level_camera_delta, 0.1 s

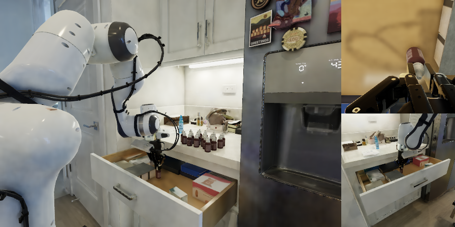R -68 398 920, 13 98 14, -73 0 69, 19. Camera 278, 0 12 99, 100 0 0

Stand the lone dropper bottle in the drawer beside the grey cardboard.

R507509511501500499481
